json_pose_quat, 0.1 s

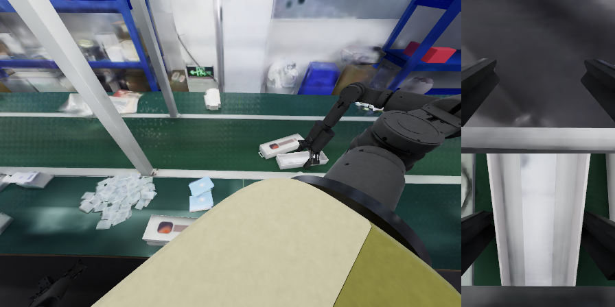R 229 -624 13, 8 13 -99, 83 -56 -1, 75. L 588 402 -173, 72 0 -69, 2 -100 3, 78. Base. Head -42 49. Camera 101 -42 609, 49 -44 -75, -67 -74 0
{"right": {"position": [0.229, -0.624, 0.013], "rotation": [0.039, -0.881, -0.466, -0.068], "gripper": 0.075}, "left": {"position": [0.588, 0.402, -0.173], "rotation": [0.010, 0.919, 0.016, 0.394], "gripper": 0.078}, "base": [0.000, 0.000, 0.000], "head": [-0.741, 0.851]}

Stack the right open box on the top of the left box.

{"right": {"rotation": [0.039, -0.880, -0.469, -0.068], "gripper": 0.070}, "left": {"rotation": [0.010, 0.919, 0.016, 0.393]}, "head": [-0.739, 0.849]}
